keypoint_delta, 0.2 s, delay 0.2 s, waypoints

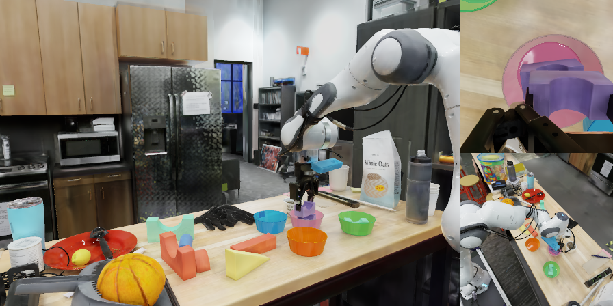R 255 363 1051, 1 100 -2, -74 -1 -68, 70. Camera 440, 0 15 99, 100 2 0

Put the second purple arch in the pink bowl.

R506507505471499478529501534
